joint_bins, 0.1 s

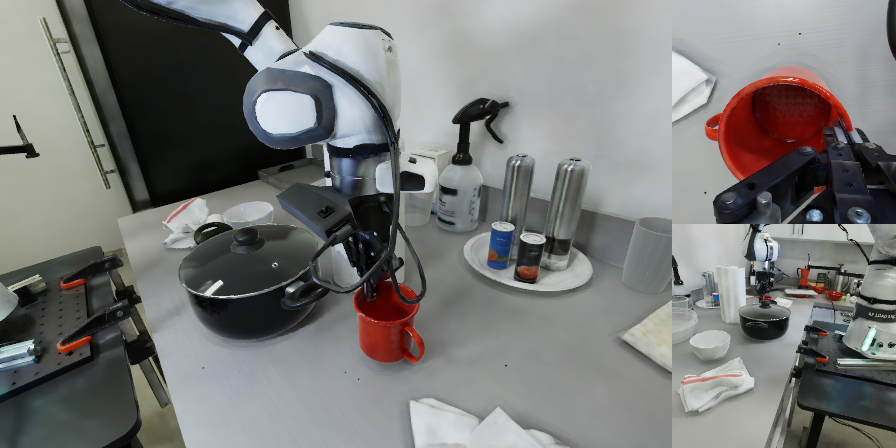R joints -15 39 -22 -107 20 143 -42, 510 -374 97, -2 0 -100, 12 99 0, 4. Camera 248 -681 409, 51 74 -44, 80 -60 -9

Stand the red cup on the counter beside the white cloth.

128 129 128 128 128 129 128 0
